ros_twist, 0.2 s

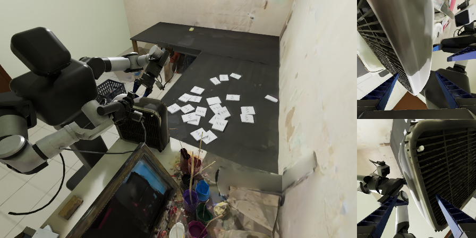R 321 150 382, -6 87 -49, -21 -49 -85, 103. L 286 226 371, -11 -78 -61, -1 -61 79, 103. Camera 845 -381 969, -31 64 -70, 90 43 -1

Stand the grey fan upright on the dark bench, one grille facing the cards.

right_twist: {linear: {x: 0.030, y: -0.056, z: -0.067}, angular: {x: -0.16, y: 0.04, z: 0.01}}
right_gripper: {position: 0.103}
left_twist: {linear: {x: -0.005, y: 0.023, z: -0.025}, angular: {x: 0.09, y: 0.03, z: 0.01}}
left_gripper: {position: 0.103}
